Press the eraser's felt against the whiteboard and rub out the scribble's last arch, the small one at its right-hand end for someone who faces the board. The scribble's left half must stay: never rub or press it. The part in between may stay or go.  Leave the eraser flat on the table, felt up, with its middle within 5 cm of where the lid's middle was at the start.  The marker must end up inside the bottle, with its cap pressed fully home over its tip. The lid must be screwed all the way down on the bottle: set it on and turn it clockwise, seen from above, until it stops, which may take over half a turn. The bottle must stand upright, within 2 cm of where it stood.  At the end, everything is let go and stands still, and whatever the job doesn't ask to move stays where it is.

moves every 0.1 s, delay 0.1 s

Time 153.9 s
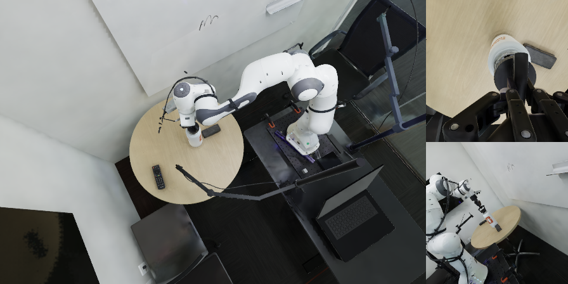C573 R476777360501600498568501574017e591684375

R498507500
R500507499
R499505500
R499504500
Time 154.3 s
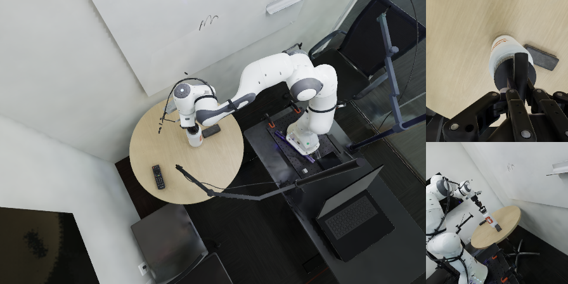C573 R475780360501600497568501574017e590684375

R499504501
R499506501
R500508501
R499507502
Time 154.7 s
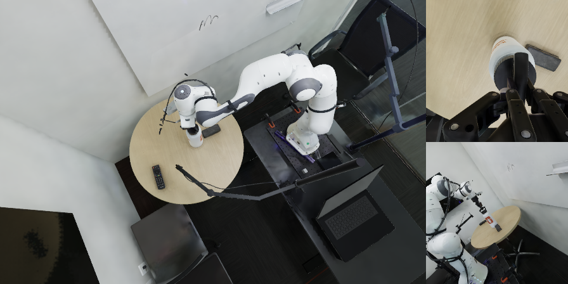C573 R475782360501600497568502574017e590685375

R498505502
R499505503502504501490
R499505503502508501490
R499505502502520501490
R499505502502530500490
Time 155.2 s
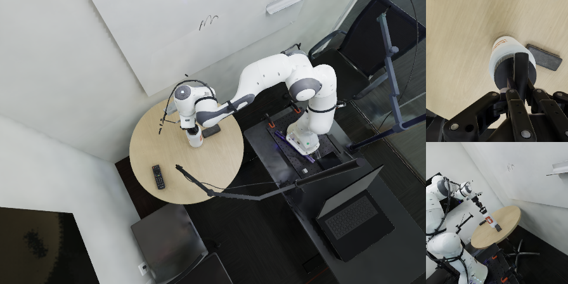C573 R475783360500600497570502571017e590685375

R501505502502542500490
R502504502501550500490
R502504503501554500490
R502504503501556500490
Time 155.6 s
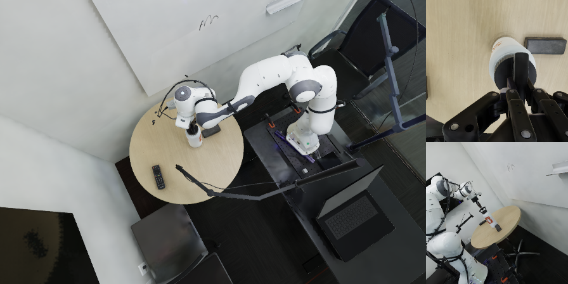C573 R474783360499600498592502539017e589685373

R503504503501557500490
R503504503500557500490
R503504503500557500490
R504505502500557500490
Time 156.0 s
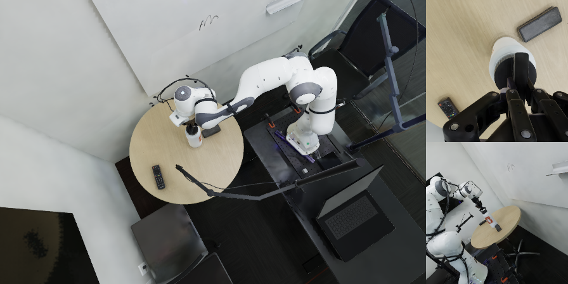C573 R474783360498600499599501484017e590684371

R504505502501558499490
R505505502501559499490
R505505502501558499490
R505505501501557499490
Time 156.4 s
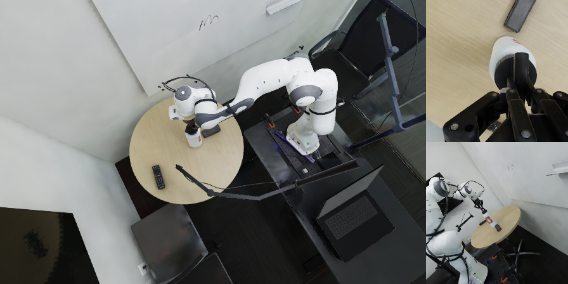C573 R473783360498600500574501433017e590684369

R505505501501557499490
R505505501500557499490
R506505501500557499490
R507504500500557499490
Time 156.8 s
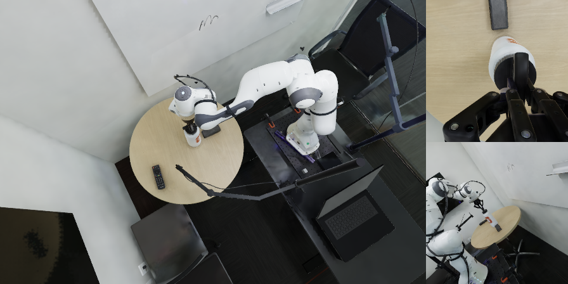C573 R473783360498600501526501404017e590684368

R508504498500558498490
R508504497500559498490e503498497
R508504497500558498490e503498497
R508504497500558498490
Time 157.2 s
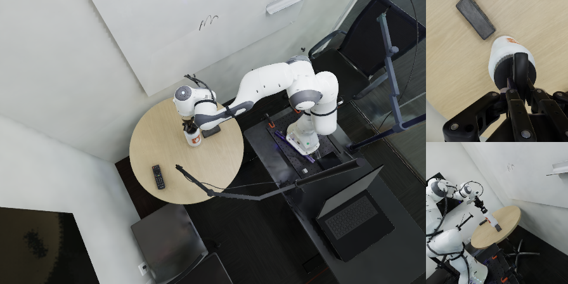C573 R472783361498600501470501405017e590684366

R508504498500557498490
R508504497500557498490
R508504497500557498490
R509504497499557498490
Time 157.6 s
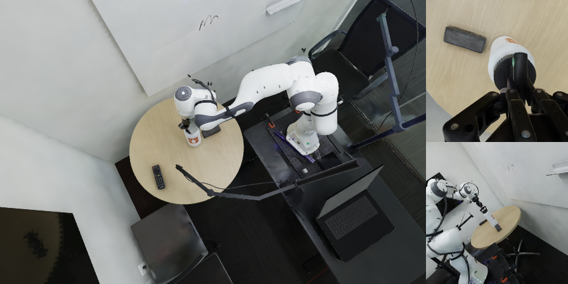C573 R472783361499600502423500436017e590684365

R509504497499558498490
R509504497499558498490
R509504497499554497490
R509504496499549497490
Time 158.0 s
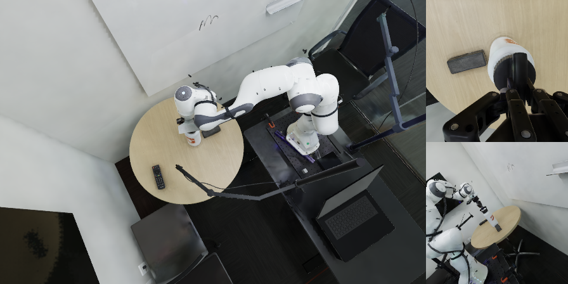C573 R472783362499600501401499488017e590684363

R509504496499537497490
R509504495500528497490
R509504495500517497490
R509504495500511497490
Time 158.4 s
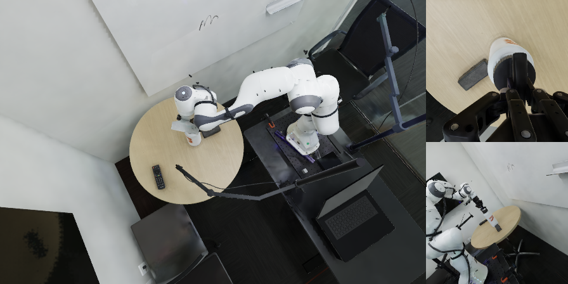C573 R472783362499600501403499523017e590684362

R508504495499506497490
R508504496499504497490
R508504496499504497490
R508504496500504497490
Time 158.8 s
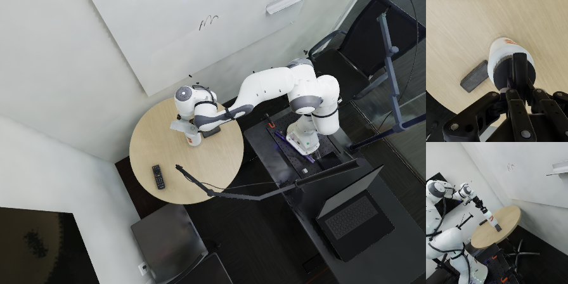C573 R472783362499600501404499527017e590684362

R508504496500503497490
R508504496500501497490
R508504496500501497490
R508504496500500497490
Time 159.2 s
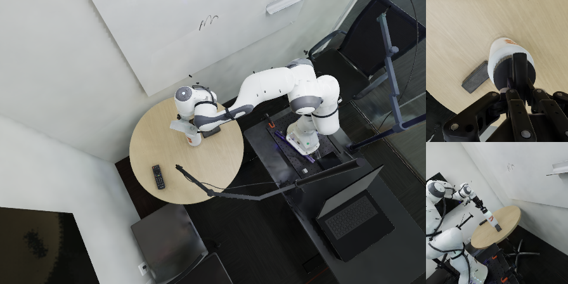C573 R473783362499600501405499530017e590684362

R508504496500500497490
R508504496500500497490
R508504496500500497490
R508503496500500497533
R508503496500500497533
R507503496500500497532
R502499497500500499523
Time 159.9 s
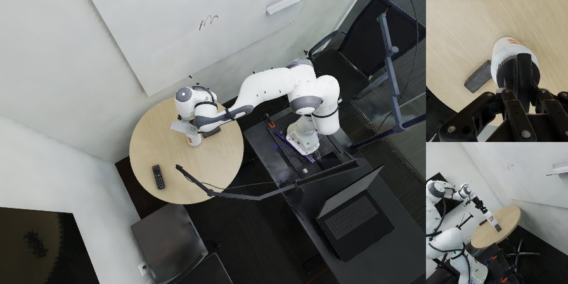C573 R474784361501600501405501530030e590684362

R498493499499500500515
R496490501499500501506
R496480502500498501500
R496469503501497501500
